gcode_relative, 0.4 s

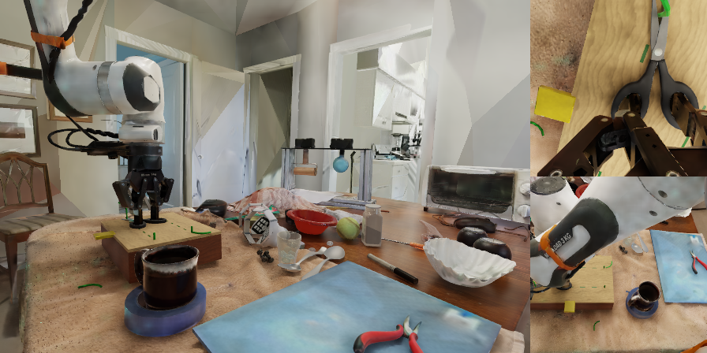R 385 226 75, 0 -4 -100, 97 26 -1, 34. Camera 166 -401 233, 68 73 -9, 74 -68 3

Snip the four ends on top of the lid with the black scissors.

G91 G1 X-0.4 Y-0.1 Z-0.2 A-0.3 B0.3 C-0.2 S19.2
